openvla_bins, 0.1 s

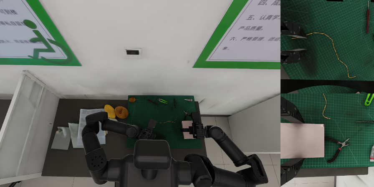R 387 291 1163, -1 22 97, 100 -2 2, 95. L 77 317 1142, 12 20 97, 88 44 -20, 35. Camera 1221, 1 -39 -92

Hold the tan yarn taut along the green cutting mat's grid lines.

128 128 128 128 128 128 199 124 129 128 129 126 125 86
